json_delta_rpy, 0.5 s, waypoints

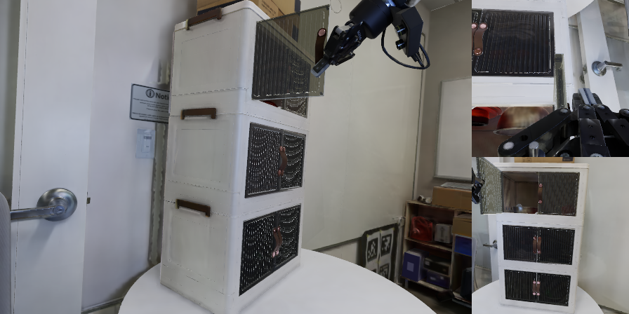R 536 98 631, 65 29 -70, -38 92 3, 0. Camera 154 571 440, 82 -57 -2, -57 -82 6

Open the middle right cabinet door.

{"arm": {"position": {"x": 51.1, "y": -84.2, "z": -10.0}, "rotation": {"roll": -1.7, "pitch": 1.5, "yaw": -3.9}}}
